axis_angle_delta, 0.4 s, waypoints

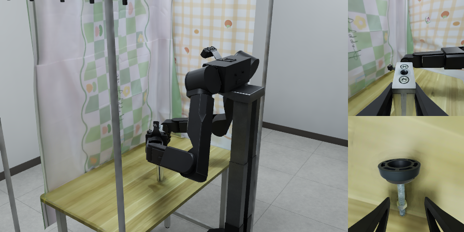R 451 -78 49, 22 7 -97, 30 -95 0, 52. L 267 173 296, 51 -85 8, -86 -52 -2, 30. Camera -742 1464 979, 54 -77 -34, -82 -58 0

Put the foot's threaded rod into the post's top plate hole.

right position: 0.3 1.1 -1.9; rotation: 0.61 0.50 0.62 1.0; gripper: 5.1
left position: 0.4 1.2 -2.3; rotation: 0.72 0.59 0.36 4.2; gripper: 0.0
